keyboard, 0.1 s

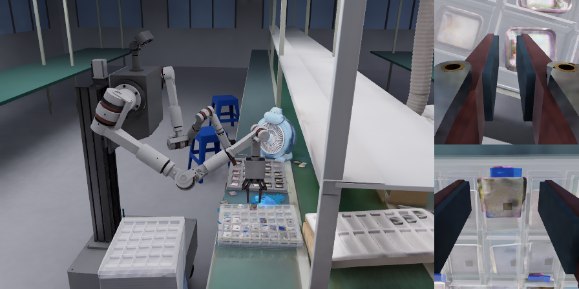R 159 804 1507, 0 100 0, 100 0 -5, 43. L 89 806 1934, 39 92 6, 17 -1 -99, 11. Camera 866, 0 34 94, 100 0 0

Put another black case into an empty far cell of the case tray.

R> d2 f1 s1 x1 L> x1
